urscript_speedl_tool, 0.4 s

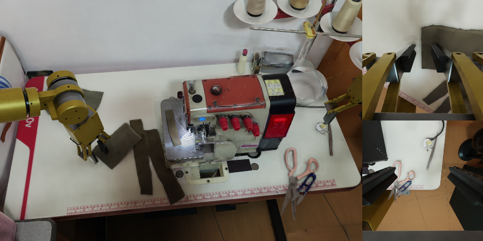R 462 814 476, 0 100 2, 99 0 11, 91. L -259 956 434, 0 100 0, 64 0 76, 31. Camera 986, 0 86 50, 100 0 0

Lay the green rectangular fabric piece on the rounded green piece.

speedl(in_tool([0.000, 0.000, 0.000, 0.00, 0.00, 0.00]), a=5) # right
rq_move(0) # right
speedl(in_tool([-0.001, 0.008, 0.019, -0.01, -0.02, 0.03]), a=5) # left
rq_move(172) # left
